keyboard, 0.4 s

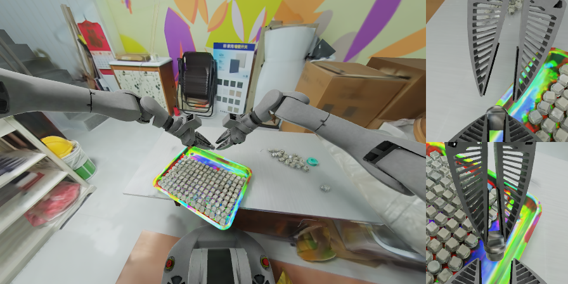R 29 468 506, -57 79 21, -1 -26 97, 30. L -21 471 504, 64 73 23, 15 17 -97, 15. Base. Camera 646, 0 66 75, 100 0 0

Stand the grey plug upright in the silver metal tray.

R> d44 r10 s8 k1 e1 l4 L> d5 f3 s4 e4 j5 x6
